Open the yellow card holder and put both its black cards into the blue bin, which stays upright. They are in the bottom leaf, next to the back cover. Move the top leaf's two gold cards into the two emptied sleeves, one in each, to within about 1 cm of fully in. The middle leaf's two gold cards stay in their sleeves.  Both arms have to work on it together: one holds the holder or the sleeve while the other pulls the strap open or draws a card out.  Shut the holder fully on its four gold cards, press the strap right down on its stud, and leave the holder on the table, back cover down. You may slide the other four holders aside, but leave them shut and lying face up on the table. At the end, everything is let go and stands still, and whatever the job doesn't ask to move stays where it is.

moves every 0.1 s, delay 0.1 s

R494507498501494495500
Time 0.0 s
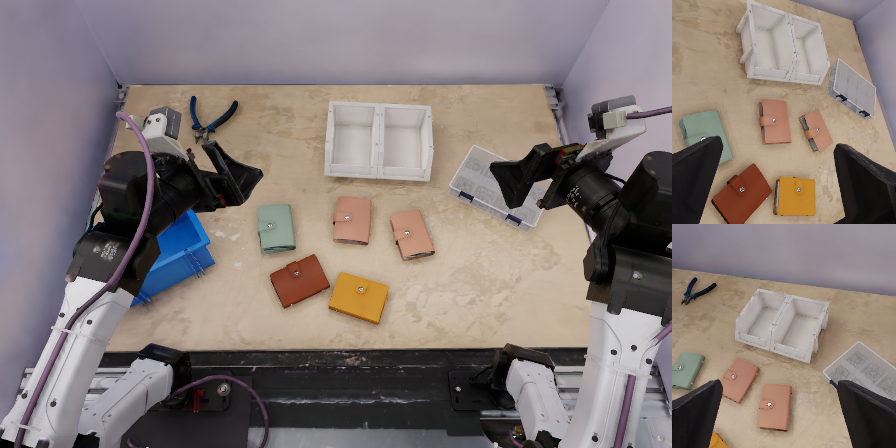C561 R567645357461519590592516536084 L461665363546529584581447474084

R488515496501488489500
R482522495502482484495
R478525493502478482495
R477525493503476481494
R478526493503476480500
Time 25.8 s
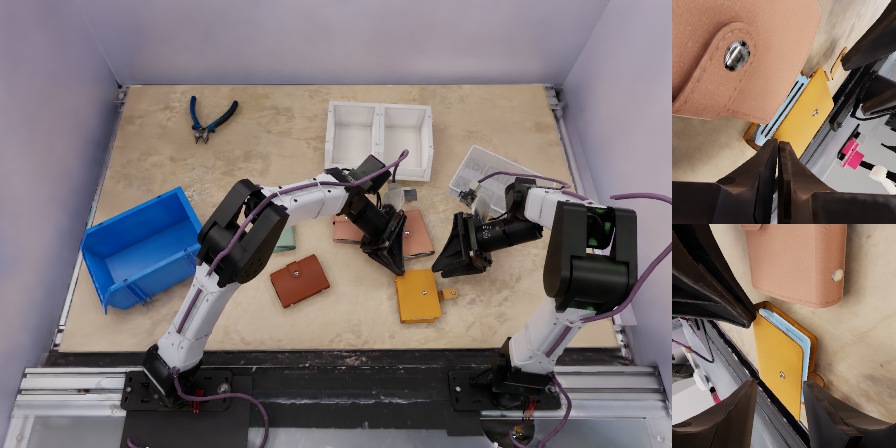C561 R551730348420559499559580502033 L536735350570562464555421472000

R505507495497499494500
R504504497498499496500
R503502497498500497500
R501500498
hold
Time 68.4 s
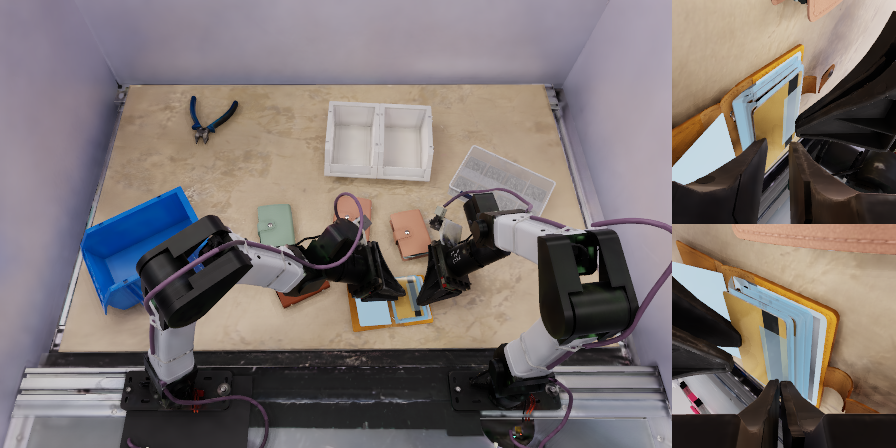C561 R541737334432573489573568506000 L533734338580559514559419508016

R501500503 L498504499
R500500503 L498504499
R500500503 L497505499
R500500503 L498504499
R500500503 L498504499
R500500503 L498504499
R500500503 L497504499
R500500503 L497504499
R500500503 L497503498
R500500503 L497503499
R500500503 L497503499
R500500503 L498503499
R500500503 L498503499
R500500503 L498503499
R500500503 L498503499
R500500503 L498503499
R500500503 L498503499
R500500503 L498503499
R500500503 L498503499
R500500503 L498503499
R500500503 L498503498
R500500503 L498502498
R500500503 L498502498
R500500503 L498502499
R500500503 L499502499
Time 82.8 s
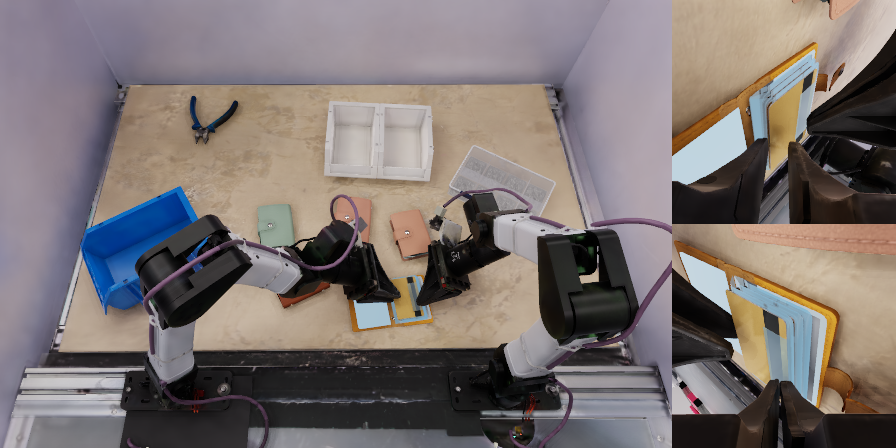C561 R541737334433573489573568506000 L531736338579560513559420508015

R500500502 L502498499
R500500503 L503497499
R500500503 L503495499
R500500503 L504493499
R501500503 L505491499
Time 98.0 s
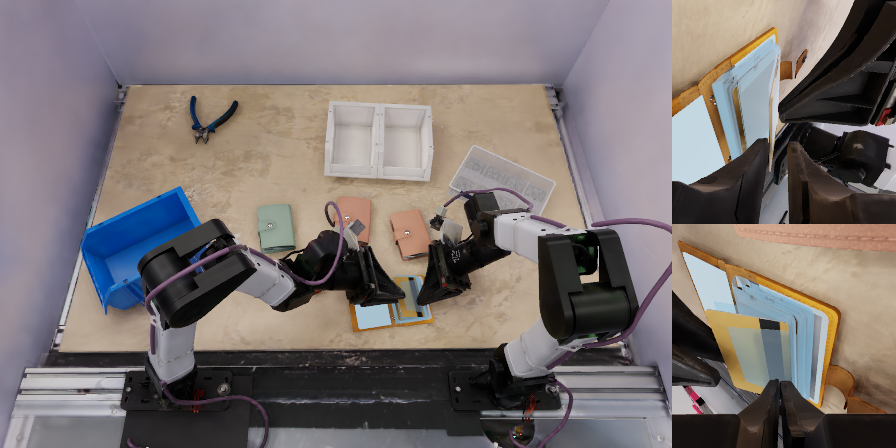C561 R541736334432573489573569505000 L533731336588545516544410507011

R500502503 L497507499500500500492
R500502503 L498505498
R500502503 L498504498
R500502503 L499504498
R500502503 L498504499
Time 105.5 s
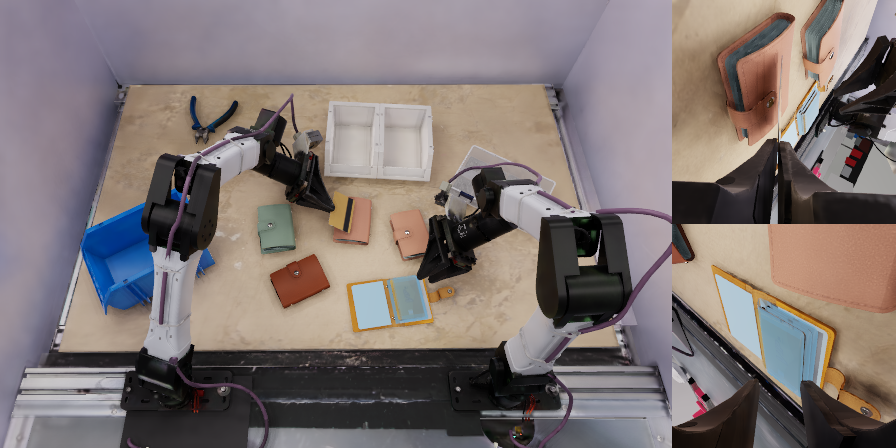C561 R544729344431571489571570507030 L499728384585551488551414493000

L499503500
hold
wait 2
L501500501500499501514
L502499501500499501508
L503498502500499501511
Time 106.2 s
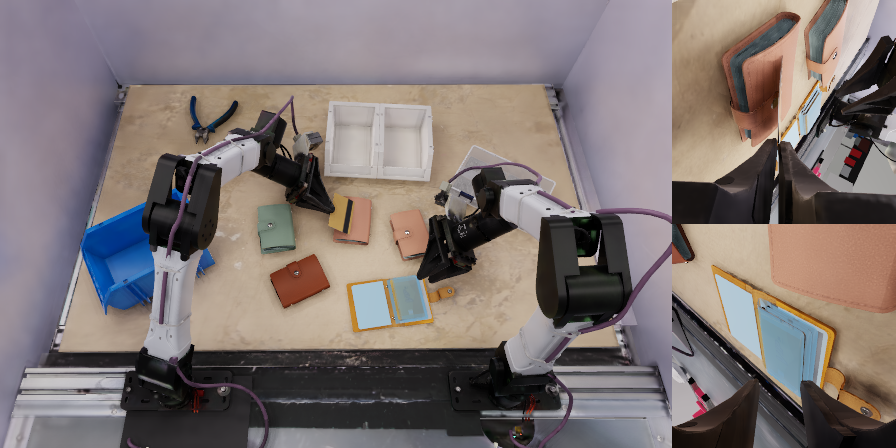C561 R544729344431571489571570507030 L499729384585551488551414493005

L504497502
L505496503500499502511
L506496503500499503508
L505501503501499507507
L503505504501499511500
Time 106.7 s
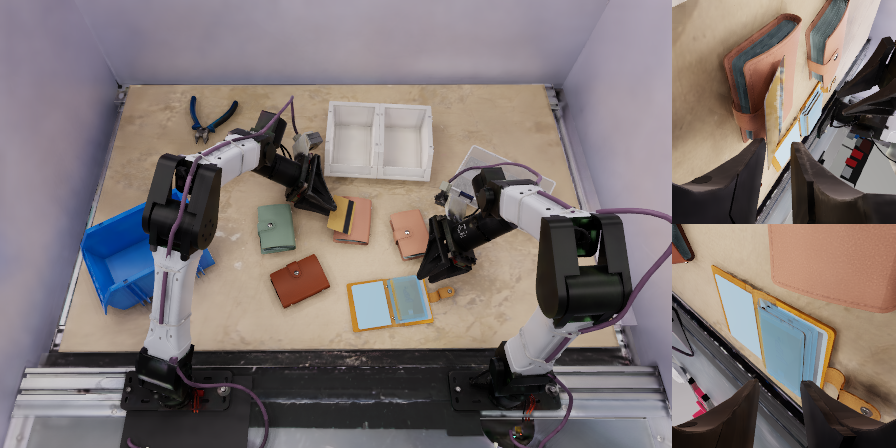C561 R544729344431571489571570507030 L499729384585552488551414493019

L502509504502499515500
L502510504502500517500
L503511502502500517500
L501512501503501517500
L498510501503501515500
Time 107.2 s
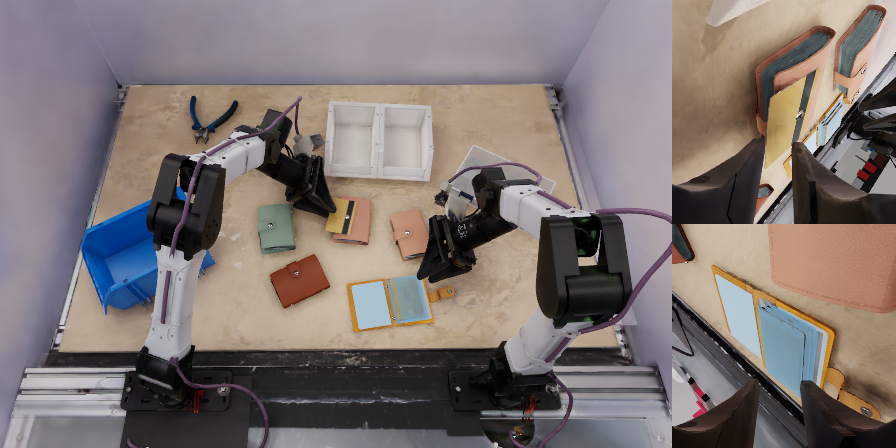C561 R544729344431571489571570507030 L499734385576564490563423493020

L495508502503501513500
L492502504503501511500
L489497505503501509500
L486483505502501508495
L485469504502501506495
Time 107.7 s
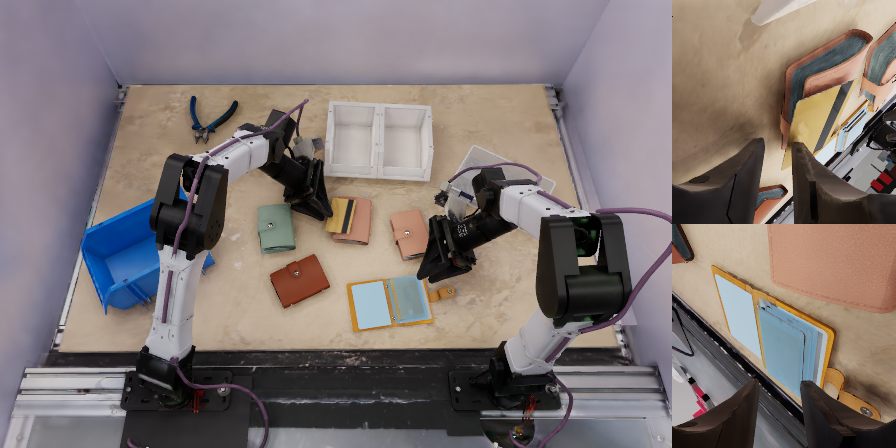C561 R544730344431571489571570507030 L496737384568572490572431492020

L489470504502500504500
L492475504502500503500
L496480502503500502500
L499480503504500501500
L500480505505500501500
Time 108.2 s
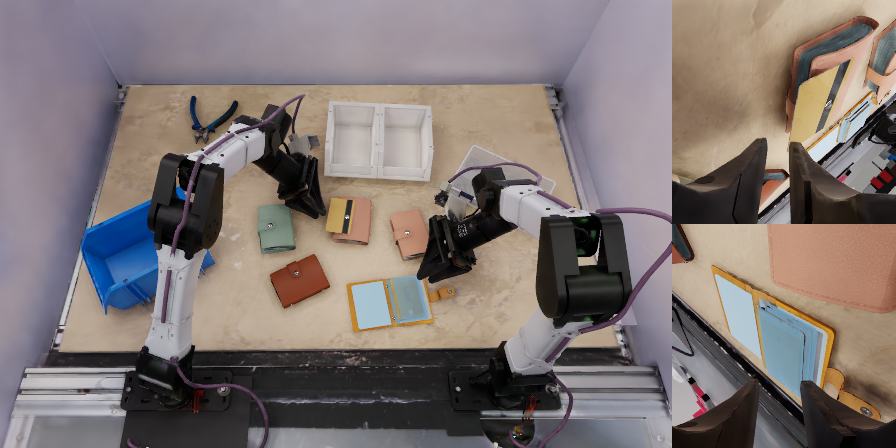C561 R544730344431571489571570507030 L493734384565575487574434493016

L500480505505500501500
L501481505505500500500
L502482505505500500500
L502489503503501499500
L501497501
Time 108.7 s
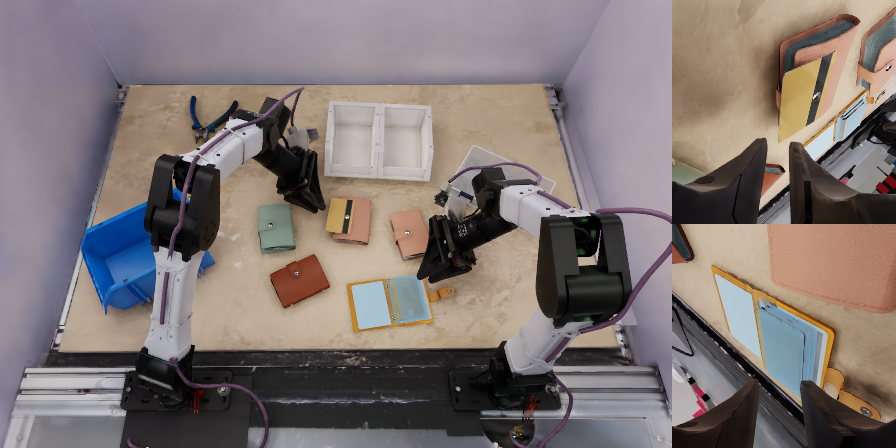C561 R544730344431571489571570507030 L493729386565575491575434490016

L501504498
L500507497
L501507498
L500506498
L500506498
L500506498
L500506498
L500506498
L500506498
L500505498
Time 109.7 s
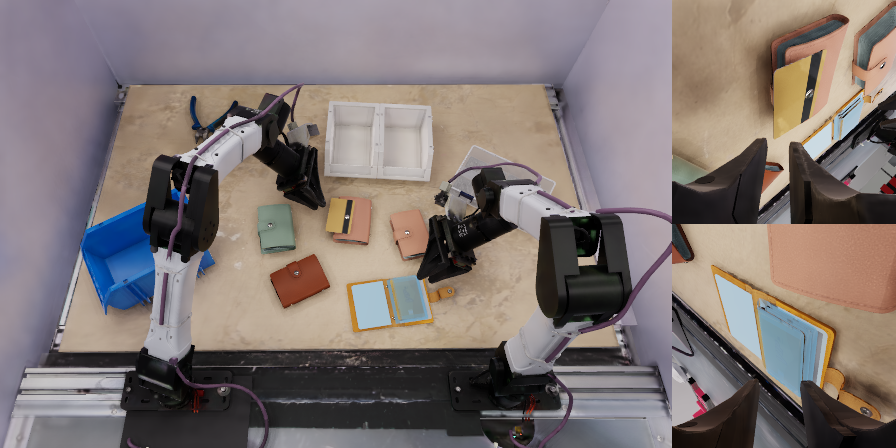C561 R544730344431571489571570507030 L493728386565575491575434489016

L501503499
hold
hold
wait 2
L507498486500497501500
L514496473500495503500
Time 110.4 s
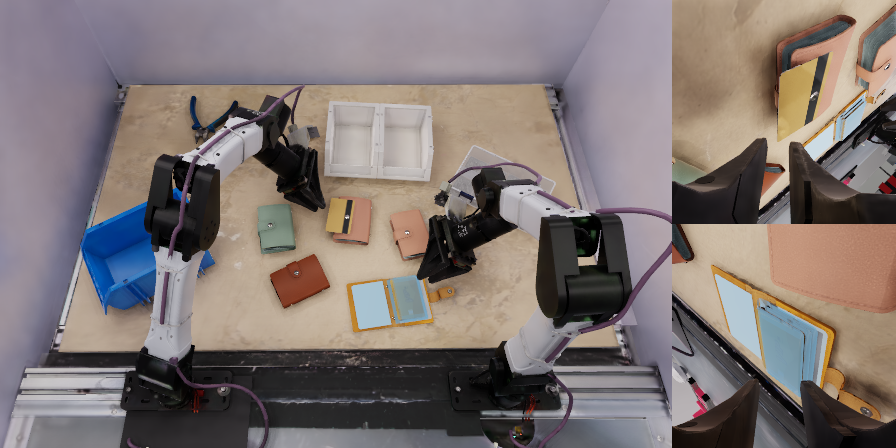C561 R544730344431571489571570507030 L493730386565576490575434490016

L518493464500493504500
L525481466504491504494
L527474473508490503494
L524478476508488503495
L523483476507487504500
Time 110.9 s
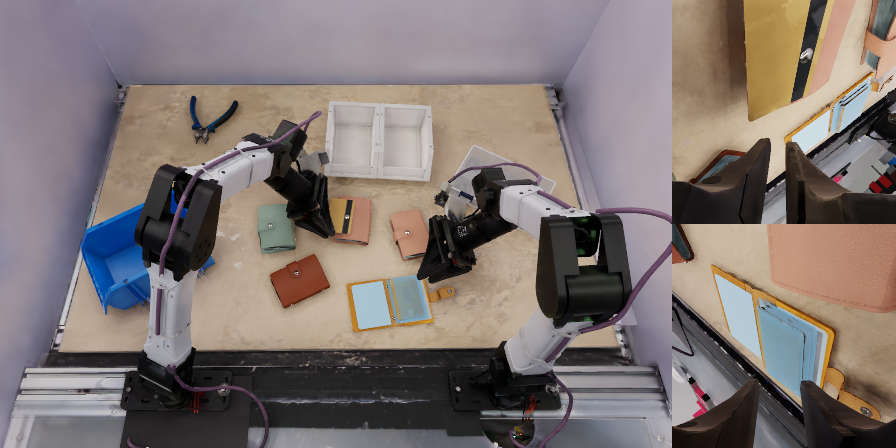C561 R544730344431571489571570507030 L499730369562578488578438495011

L523487474505486505500
L522487475505486505500
L522486475505486504500
L522485475506485504500
L521486475506485504500
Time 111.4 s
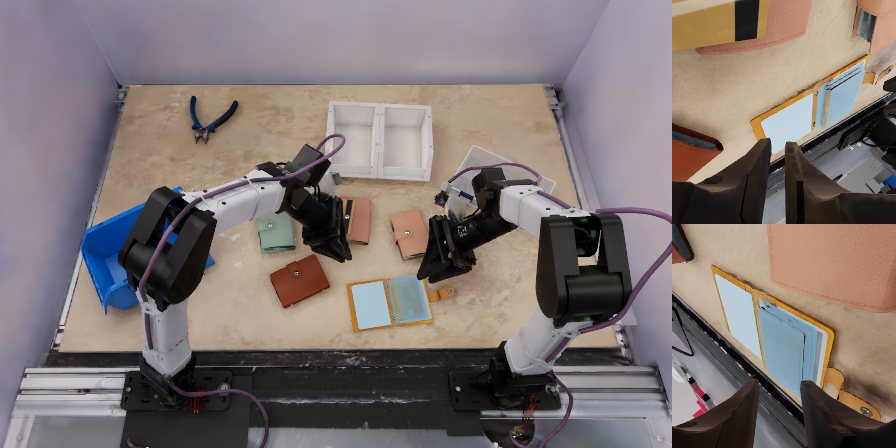C561 R544730344431571489571570507030 L507728353557582494582443501010

L523486474505485504495
L523487474505484504495
L521488478505484504500
L524495482505485507496
L527500489504486509500
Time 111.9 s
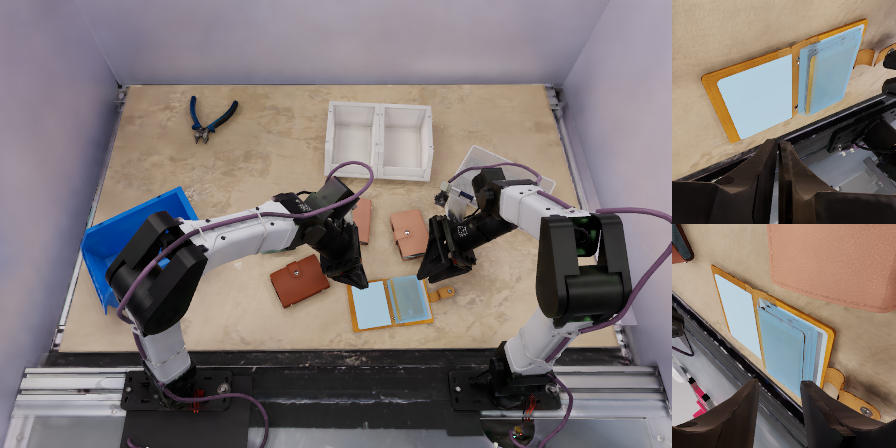C561 R544730344431571489571570507030 L516726338551586499586449507001

L524501497504487509500
L522506507504489509500
L517509513503490508500
L514511515503491508500
L513509513503493506500
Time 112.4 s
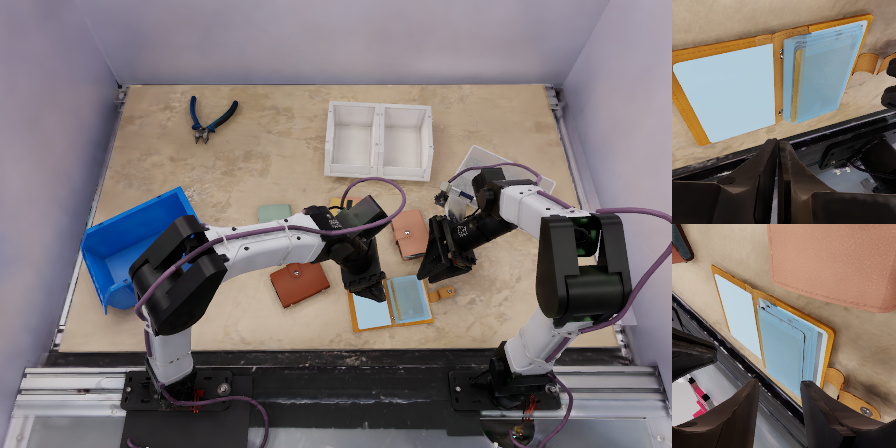C561 R544730344431571489571570507030 L524729334542591502590458512000

L511506511504494504500
L510503510504495502500
L509502510504495501500
L510502510505496500500
L510502510505496499500
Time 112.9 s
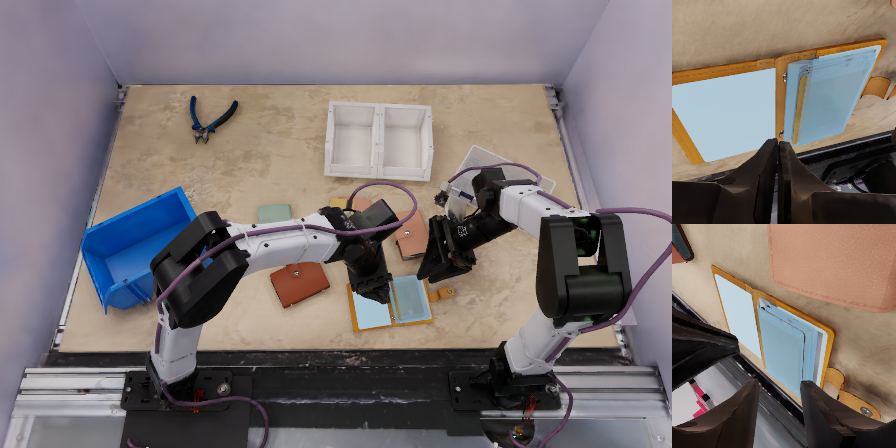C561 R544730344431571489571570507030 L526734335537593502592463514000

L511501510505496499500
L511498511505496498500
L510497511505496498500
L510494511506496498500
L510493511506496498500
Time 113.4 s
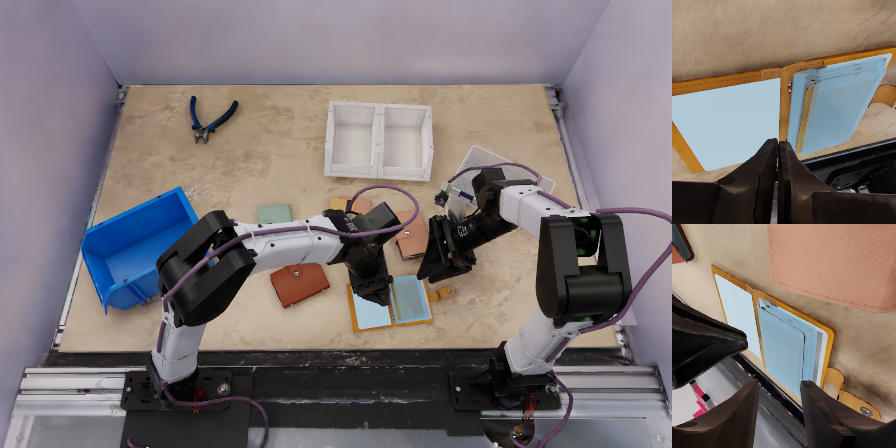C561 R544730344431571489571570507030 L526736334536593502592464514000

L510493511506496498500
L509493511505496498500
L509493510505496498500
L506495508503497498500
L503498504
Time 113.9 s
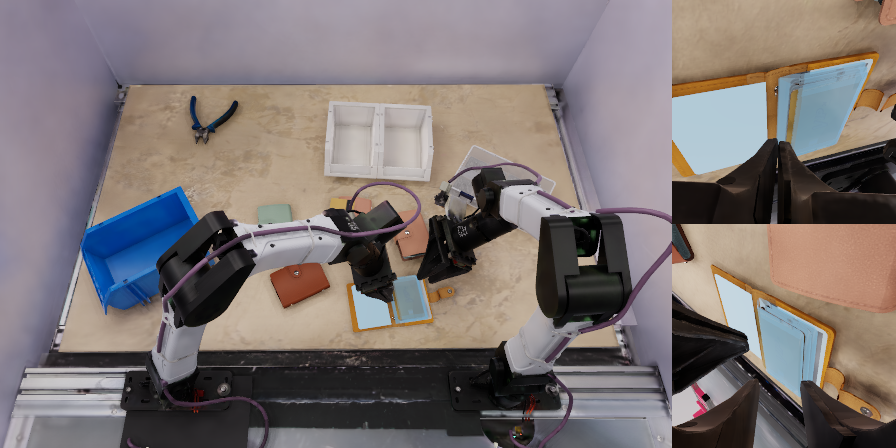C561 R544730344431571489571570507030 L528735336537593506591462515000

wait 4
L500501499500502500500
L500503500500503500500
L501505501500505500500
L501506501500506500500
L501507501500505500500
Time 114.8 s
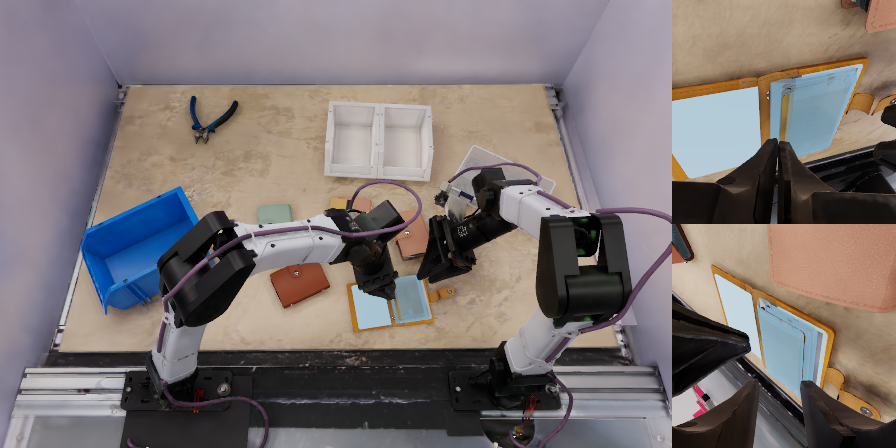C561 R544730344431571489571570507030 L529735337538592507591462515000

L501506500500504500500
L502505500500504500500
L503506500500503500500
L503507501499503500500
L503507500499503499500
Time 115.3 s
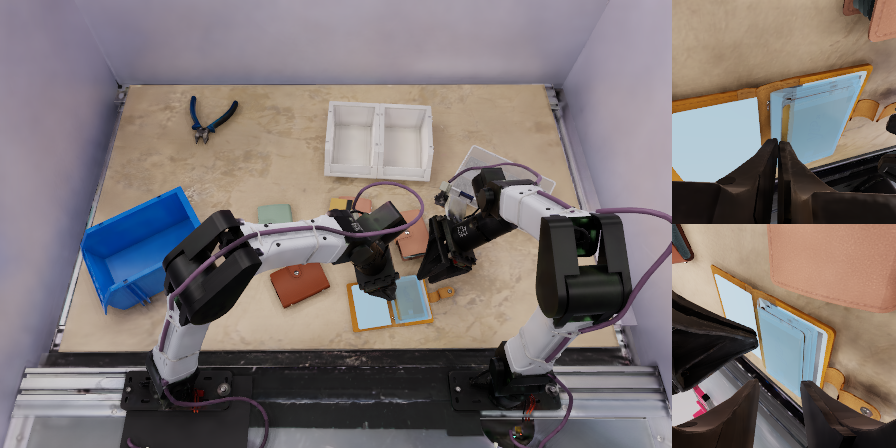C561 R544730344431571489571570507030 L529737338537593507592462514000

L502505500500503499500
L501502499500503499500
L500503499
L500503499
L499503499
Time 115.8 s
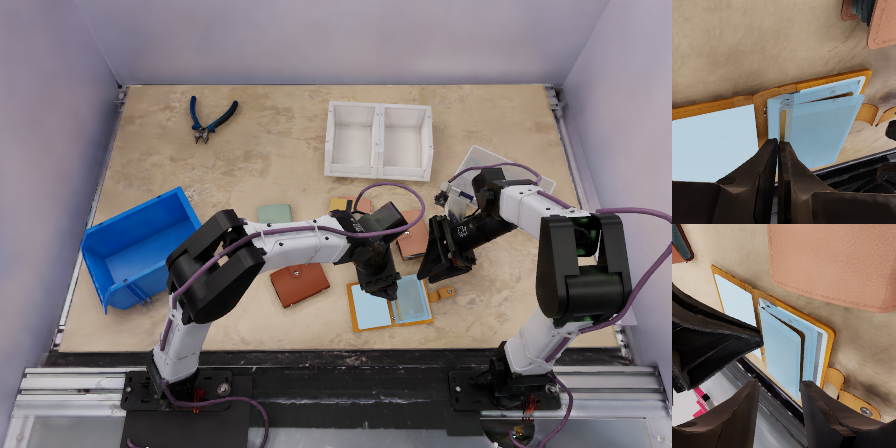C561 R544730344431571489571570507030 L530738338538592507591462514000

L499503499
L499502499
L499502498
L499502498
L499502499
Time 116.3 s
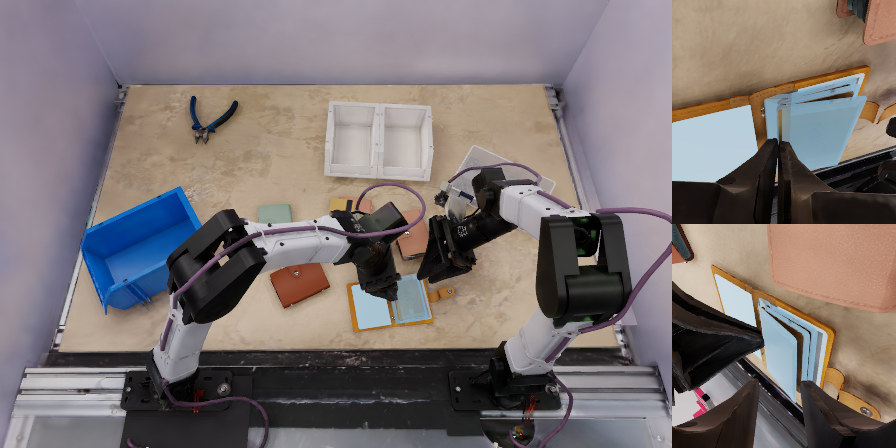C561 R544730344431571489571570507030 L530738338538592506591461511000

L498502499
L498502499
L499502499
L499501499
L498501499
